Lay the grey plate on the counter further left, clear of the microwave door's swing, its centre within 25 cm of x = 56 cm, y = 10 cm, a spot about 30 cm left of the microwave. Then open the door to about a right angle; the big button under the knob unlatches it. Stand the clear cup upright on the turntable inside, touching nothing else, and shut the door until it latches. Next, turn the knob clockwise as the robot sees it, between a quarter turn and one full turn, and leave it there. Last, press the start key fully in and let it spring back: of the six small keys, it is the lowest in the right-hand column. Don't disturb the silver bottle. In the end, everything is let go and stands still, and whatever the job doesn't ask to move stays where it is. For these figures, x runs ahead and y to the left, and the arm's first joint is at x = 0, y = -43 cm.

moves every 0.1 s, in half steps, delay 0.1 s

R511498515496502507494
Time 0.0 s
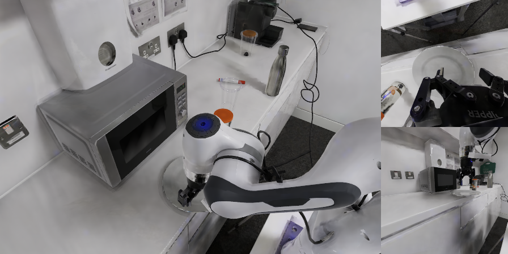C545 R499677346500599512425508435088e606577294

R521496530490504514494
R539492551484504525484
R550488564479506534488
R543490552482504531491
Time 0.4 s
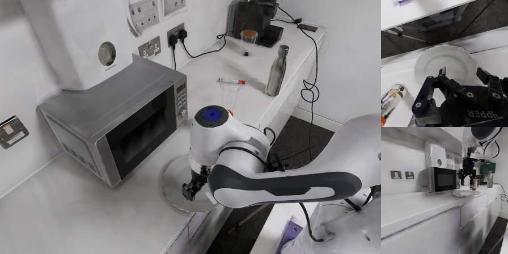C545 R502677351495600506423500436074e609578294

R547488553484504533487
R548488555483504535488
R541488549484504531491
R546488557483506535487
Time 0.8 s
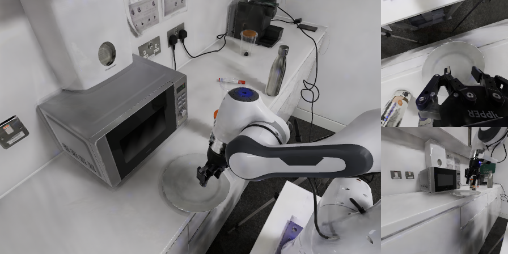C545 R509676359480598497422482440057e616581294

R547488561481506536488
R540490553484504531491
R545490560484506533488
R546488563481506536488
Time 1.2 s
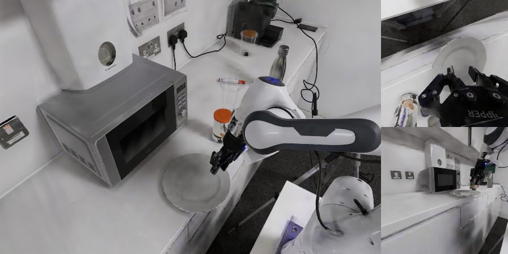C545 R516674368465593488424464445043e622583294

R537490550484504531492
R538496546481506535494
R535502542477506536494
R531516532473506541492
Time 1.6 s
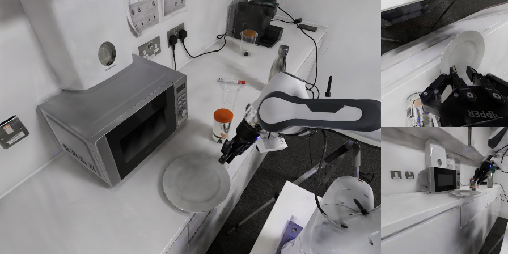C545 R522674376449584482430447452030e625584297

R527528525471506542500
R519538515469506544500
R515544508469504542500e488484573
R511546505469504542500e479480584
